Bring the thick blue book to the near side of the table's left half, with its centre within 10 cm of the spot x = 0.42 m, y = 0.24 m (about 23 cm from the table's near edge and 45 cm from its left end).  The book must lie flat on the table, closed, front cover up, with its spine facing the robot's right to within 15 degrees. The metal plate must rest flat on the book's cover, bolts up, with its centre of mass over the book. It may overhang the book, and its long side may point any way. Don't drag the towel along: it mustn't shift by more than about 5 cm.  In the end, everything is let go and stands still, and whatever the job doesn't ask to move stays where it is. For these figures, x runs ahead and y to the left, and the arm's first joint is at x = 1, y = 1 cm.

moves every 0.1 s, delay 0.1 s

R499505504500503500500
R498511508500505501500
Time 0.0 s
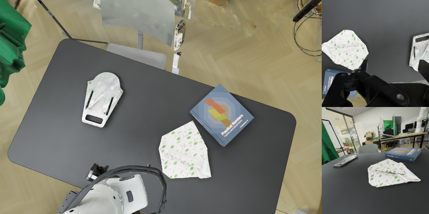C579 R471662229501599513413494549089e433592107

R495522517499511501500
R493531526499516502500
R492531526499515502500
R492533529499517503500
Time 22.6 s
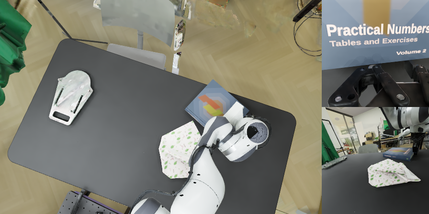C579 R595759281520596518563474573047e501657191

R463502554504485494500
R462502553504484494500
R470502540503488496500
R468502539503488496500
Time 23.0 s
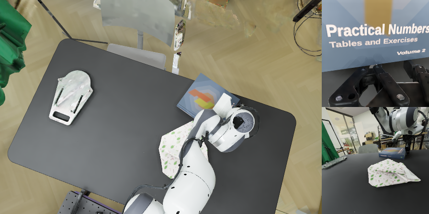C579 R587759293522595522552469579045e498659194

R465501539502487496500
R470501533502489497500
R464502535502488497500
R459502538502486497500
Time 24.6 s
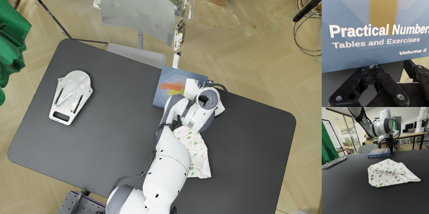C579 R556759318520594529517467593045e487660202

R456504518499488499500
R451504519499487499500
R447504519498485499500
R454504515498487499500
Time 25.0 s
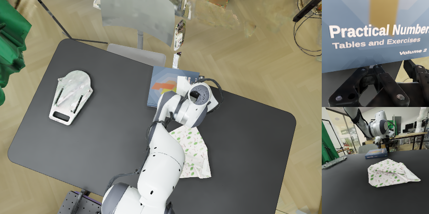C579 R548759323518594530507468594045e484660204

R448504515498486499500
R444504515497485499500
R451504511497487499500
R446504510497486500500
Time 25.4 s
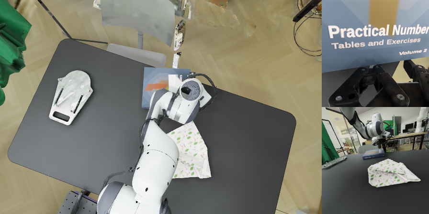C579 R538759328517593531496469595045e481660206

R442505509496485500500
R450504505496487500500
R445504504495486500500
R440504503494484500500
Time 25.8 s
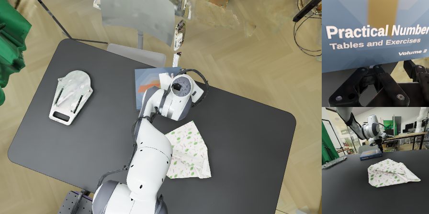C579 R529759332515594532486470594045e478660207

R447504500495487500500
R442504498494486500500
R439503496493484500500
R447503494493487500500
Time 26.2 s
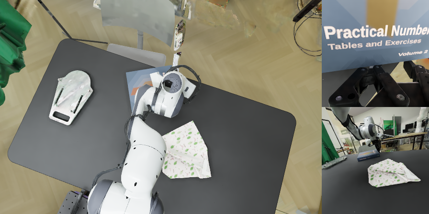C579 R519760335513594532475472593045e475660208

R443503491492485500506
R439503489491484500506
R448503488492487501500
R443503485491486501500
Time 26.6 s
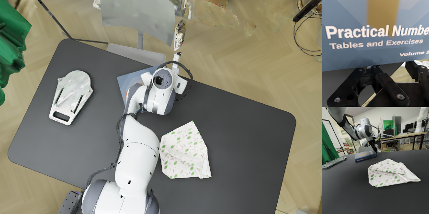C579 R510760335511595529465476591051e472658209

R440503482490485501500
R449503481491487501500
R445504477490486501508
R442504473489484501508
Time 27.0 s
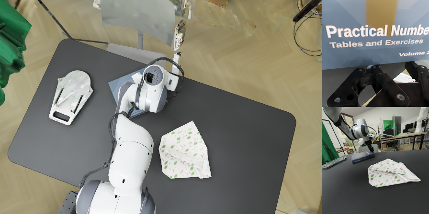C579 R498760335508596525455481587053e469656210

R452504475490487501506
R448503471489486501506
R446504467488485501506
R454503469489487500505
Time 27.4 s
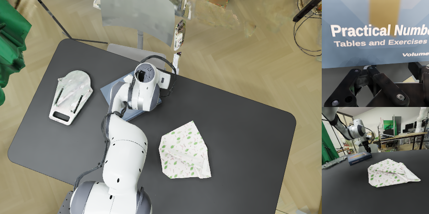C579 R488761332505598520446486583066e466653210

R451502465488486500506
R450503460487485500506
R458503463489487501506
R455502460489486501500
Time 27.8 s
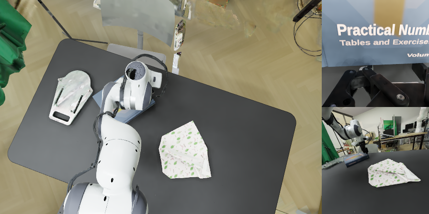C579 R479762328503599514439491578072e464651210

R454501456488485501500
R462501459490487500500
R459500455490487500504
R457500451491486499500
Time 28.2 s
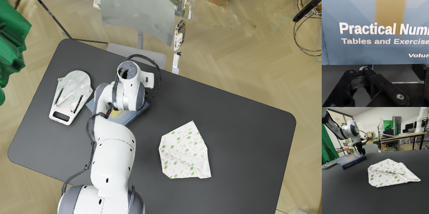C579 R470762323500600508431495572072e462647210

R465499456492488499500
R462499452493487499500
R461498449494486499500
R459498444495485499500
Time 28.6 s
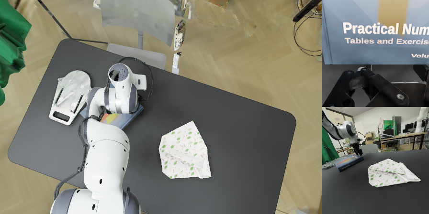C579 R462763317500600503425498566076e460642208

R458498440496485499500
R459497435497485499500
R460497432497485499500
R471496442497488499500
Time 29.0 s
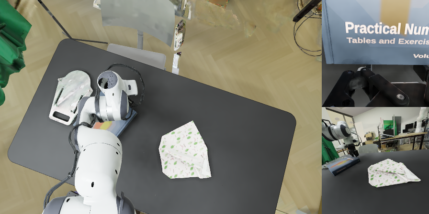C579 R450763306499600502417498556076e458634206

R475496443497489499500
R479495446498490499500
R481496448499490498500
R485496455499492498500
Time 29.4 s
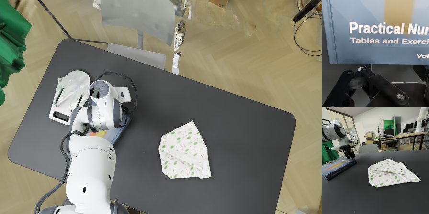C579 R444763298499600501413499549076e456628203

R487496456498493498500
R488496459498494499500
R489496461498494499500
R489497462499494499500
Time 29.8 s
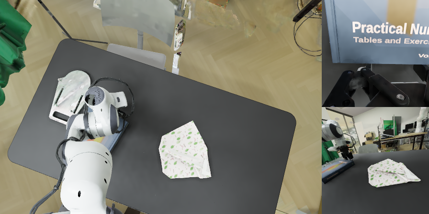C579 R442763293499600501412499547076e455625201

R490497464499494499500
R490497465499494499500
R490497465498495499500
R490497465498495499500
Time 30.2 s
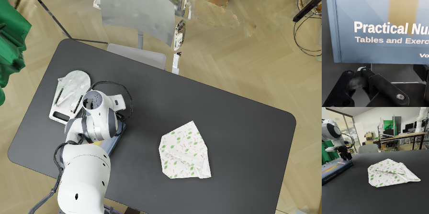C579 R440763290499600501411499545076e455623199

R492497468498495499500
R493497471499495498500
R494498473499496498500
R495498474499496499500
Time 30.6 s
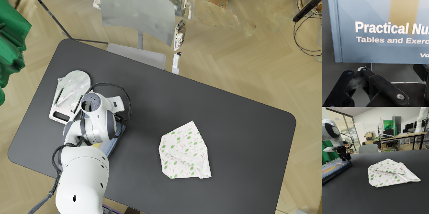C579 R439762288499600501410499543076e455621199

R495498475499497499500
R496498475498497499500
R496499475498497499500
R496499475498497499500
R496499475498497499500
R497498479498497499500
R498497483498497499500
R500493492498497499500
R502489501498497499500
R502477506
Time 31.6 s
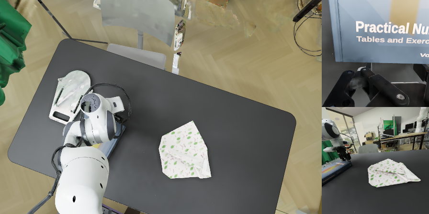C579 R439762288500600500409499542076e454621198

R502466511499500499500
R493460507499506499500
R485458500499511500500
R473464493499518500493
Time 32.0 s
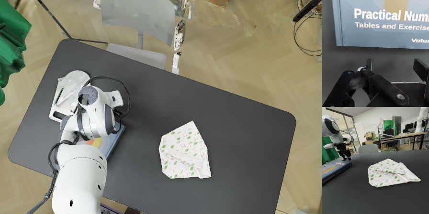C579 R439755292500600500410500544076e454620198

R464471488499524500493
R459478485499527499491
R459483483499529499500
R462486482499529499493
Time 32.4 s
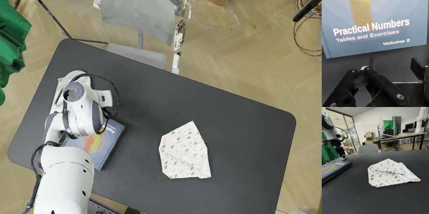C579 R427747293499600500423499564065e448616195

R464486481499530499500
R466488481499530498491
R467488481499530498500
R467490481500530498493
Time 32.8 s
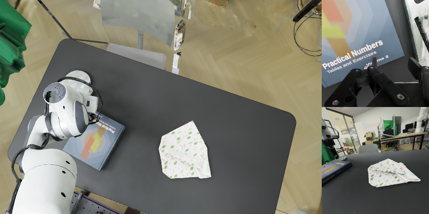C579 R416745291499600500441500580058e442615194

R466492482500530499500
R466494482500530499493
R466496483500531499500
R467498484500531499492
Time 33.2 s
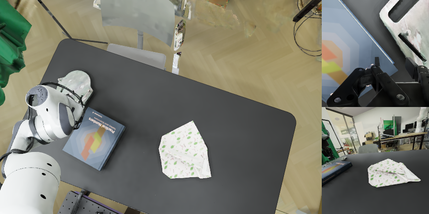C579 R402745288500600500468500595047e435615193

R466499486500531499500
R466502488500530500493
R465504490500530500500
R466508492500529500493
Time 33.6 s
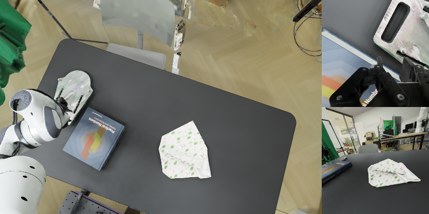C579 R391745284500600499496501600039e428615192

R470511495500526500500
R475512496500523500500
R485509499500516500500
R489508500500514500500
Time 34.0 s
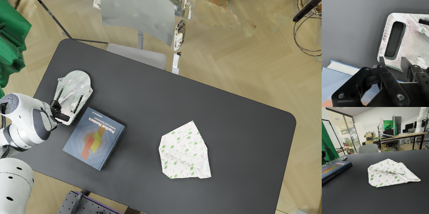C579 R382748283501600499517501599035e423617192

R490506500500512500500
R490506499500512500500
R490506499500511500500
R490505498500510500500
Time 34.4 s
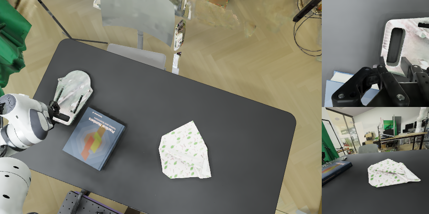C579 R379749283501600499525501597035e421619193

R491505498500509500500
R491505498500509500500
R493504498500509500500
R495503499500507500500
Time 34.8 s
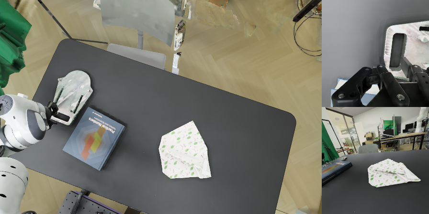C579 R376751282501600499531501595035e419620193

R498502499500505500500
R500501500500504500500
R501501499500504500500
R500500499500504500500
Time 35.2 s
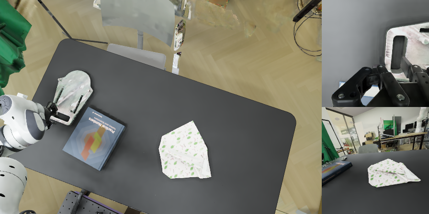C579 R375751282501600499533501594035e418621193

hold
hold
hold
hold
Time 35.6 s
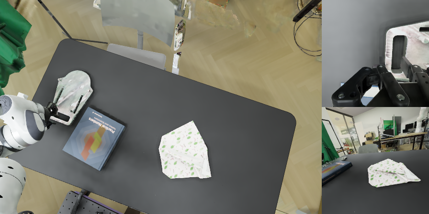C579 R375751282501600499536501593035e418621193

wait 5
R501505499
R501510499
R501518499501500501500
R500523499
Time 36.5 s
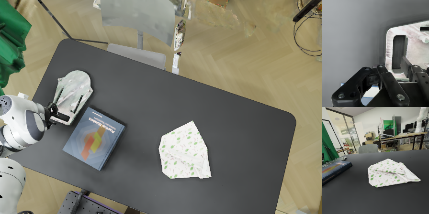C579 R375752282501600499536501593035e417621193

R500524500502501501500
R500522501
R499518501
R499514502
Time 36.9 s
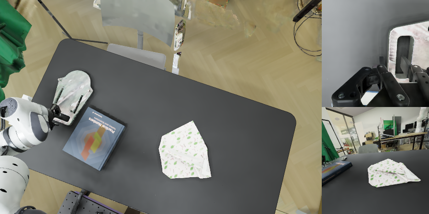C579 R376758281501600498537501593035e417624194

R498512502
R498509503
R498509503
R498510504
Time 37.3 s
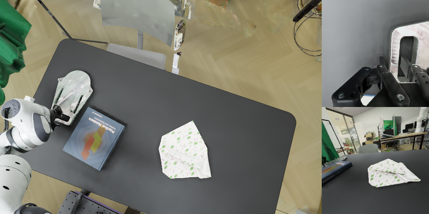C579 R376762281501600498537501593035e416625195

R498509504
R497508504
R497505504
R497503505
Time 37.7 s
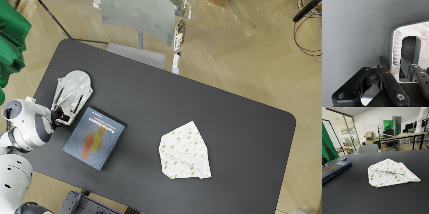C579 R376763280501600498537501593035e416626196

R497502505
R497502505
R498502504
R498502503
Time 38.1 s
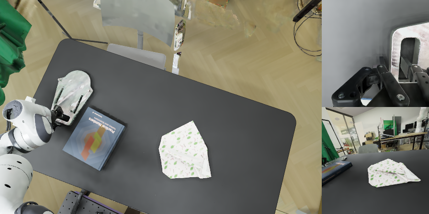C579 R376763281500600500537500593035e416627196

R499502502
hold
hold
hold
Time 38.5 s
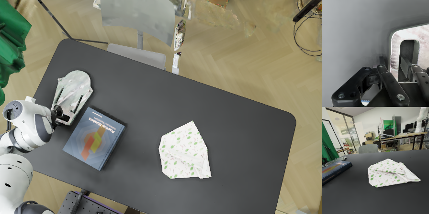C579 R375764282500600500537500593035e415627196

hold
hold
R500499499500500500465
R500499499500500500465
R500499499500500500468
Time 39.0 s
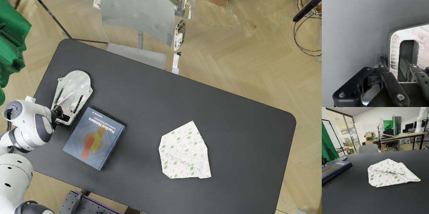C579 R375764282500600500537500593027e415627196

R500499499500500500478
R500500499499500500484
R500500499499500500484
R500499499499500500484
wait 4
R500497499
R500495499498500501490
R500488497495500502490
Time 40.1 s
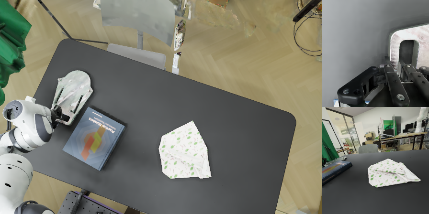C579 R375764282500600500537500593016e416627196

R499480495492500503490
R498470490488499505490
R496461485486498506490
R492453479484498507490
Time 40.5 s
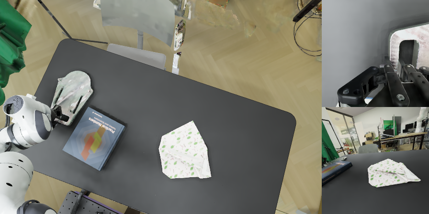C579 R375761281497600492539509592016e417627197

R490447472483498508490
R491457474487497506490
R494468480492497505490
R497479487496497503490
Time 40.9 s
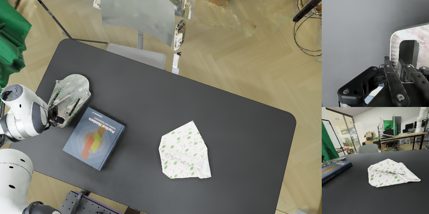C579 R373751276492598479539522590016e420625197

R498485491498497502490
R499486492499497502490
R499486492499497502490
R499486492499498502490
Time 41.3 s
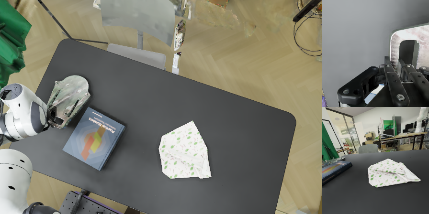C579 R372751276492597478538523590016e421624196

R500487494
R501490496
R502494498
R502497500
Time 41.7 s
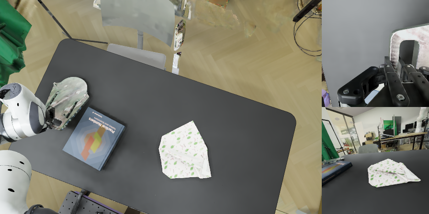C579 R372748274491597477536525590016e422622195

R502500502
R502501503
R501502504
R501503504
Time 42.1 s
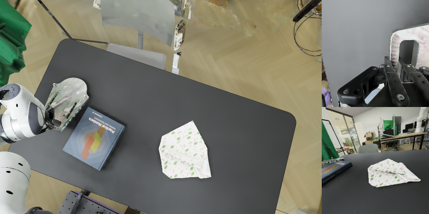C579 R372747273491597477535525590016e422621195

R500501502
R499499501499501500490
R495493496497502501490
R491487491495503502490
R484477484490504504490
R478469477487505505490
R473460473483506507490
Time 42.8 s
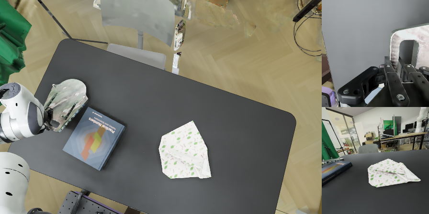C579 R370744271488596473537529588016e423620194

R470455473481506508490
R472451476478506508490
R474450479477505509490
R483453483477502508490
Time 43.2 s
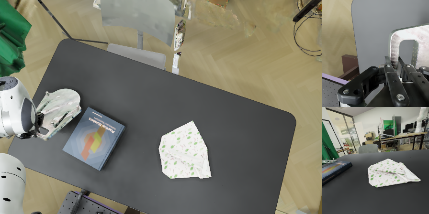C579 R362729261477587455536550579016e425618193

R491457485478498508490
R503467486481492506490
R511476487483487506490
R520486488488482504490
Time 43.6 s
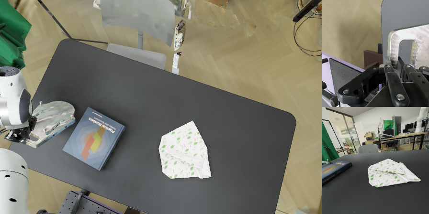C579 R363717254475575439528566570016e427619195

R526492489491478503490
R532498489494475501490
R535501489496474500490
R538503491497473499490
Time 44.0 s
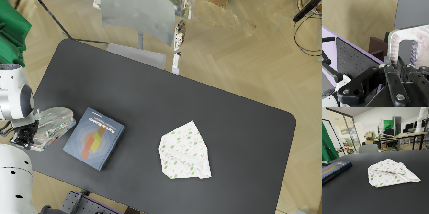C579 R372714249488571431511570570015e428620196

R540503492497473499490
R542502495498472499490
R543501497498472499490
R545501500498472498490
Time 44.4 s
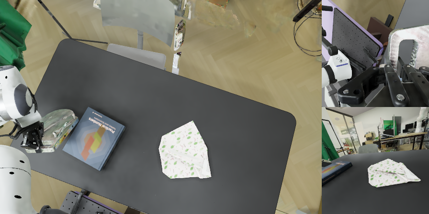C579 R382715246504571429494571571016e428620196

R546500501498472498490
R547500503499471498490
R547500504499471497490
R548499506499471497490
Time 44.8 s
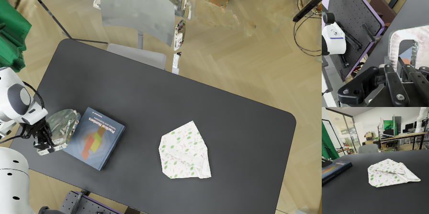C579 R396715247524571434473570566016e428619195

R547499508499471497490
R547498511499471497490
R547498513500471497490
R547498516500471497490
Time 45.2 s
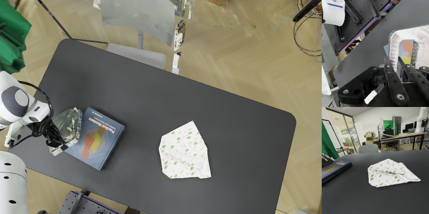C579 R406715250539571441459571558016e428617194

R547497518500472497490
R546497516500474497490
R546496513500477497490
R544498506501482498490
